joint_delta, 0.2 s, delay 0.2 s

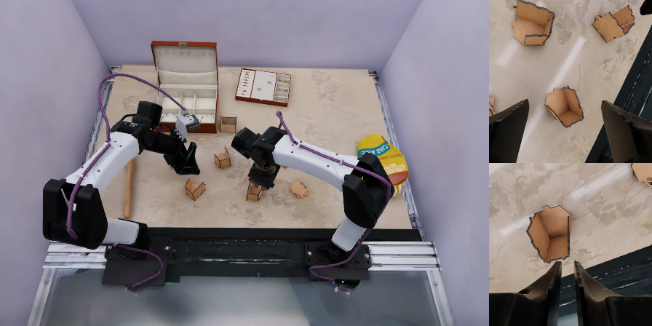R joints 53 96 74 -65 14 78, 187 -64 98, 20 -10 -97, -43 -90 1, 14. L joints -11 76 53 -42 43 28, 241 153 132, 17 -73 -67, -78 -51 36, 81. Camera -193 -7 960, 47 0 -88, 3 -100 2

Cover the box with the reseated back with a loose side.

R500500500500500500499 L489613605442202162501
